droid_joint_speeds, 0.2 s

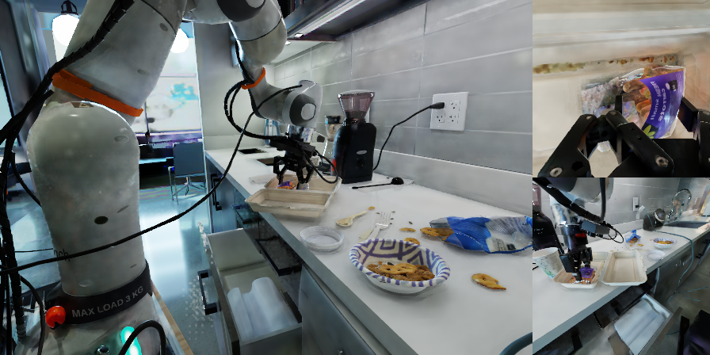R joints 2 28 20 -106 5 132 -13, 575 264 28, -11 20 -97, -47 85 22, 58. Camera -13 -449 290, 55 80 -24, 82 -58 -4

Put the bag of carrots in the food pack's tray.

[0.01, 0.00, 0.00, 0.00, 0.00, 0.00, 0.00, 0.30]
